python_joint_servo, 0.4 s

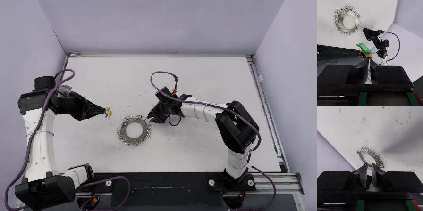R joints 44 107 69 -21 -5 82, 291 42 67, 32 43 -84, -51 -67 -54, 12. L joints 14 65 75 -78 42 -48, 212 221 286, 43 -58 -69, 64 -35 69, 3. Camera -172 9 946, 52 0 -86, -1 -100 0
right.servo_j([0.760, 1.873, 1.212, -0.359, -0.094, 1.433])
right.gripper.move(0.012)
left.servo_j([0.246, 1.138, 1.305, -1.361, 0.738, -0.844])
left.gripper.move(0.003)

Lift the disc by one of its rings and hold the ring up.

right.servo_j([0.764, 1.874, 1.199, -0.348, -0.084, 1.435])
right.gripper.move(0.011)
left.servo_j([0.252, 1.152, 1.308, -1.374, 0.751, -0.838])
left.gripper.move(0.000)
